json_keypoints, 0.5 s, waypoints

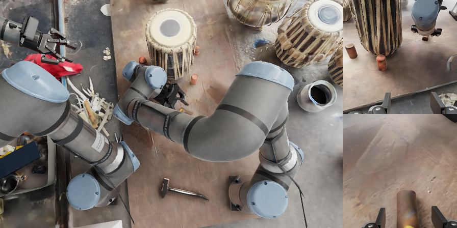R 346 -34 34, -30 -68 -67, -91 41 0, 64. L 515 420 214, -7 -81 -57, -100 9 0, 56. Camera 74 0 989, 26 2 -97, 3 -100 -1
{"right": {"points": [382.2, 47.8, 114.8, 384.1, -50.7, 34.4, 307.6, -16.4, 34.3]}, "left": {"points": [523.7, 517.5, 283.0, 476.9, 423.2, 213.8, 552.9, 416.2, 214.2]}}

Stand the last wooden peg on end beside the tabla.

{"right": {"points": [378.3, 37.5, 100.5, 373.3, -58.2, 20.1, 309.2, -28.8, 20.1]}, "left": {"points": [523.7, 517.3, 282.8, 476.5, 423.1, 213.5, 553.1, 416.0, 213.8]}}
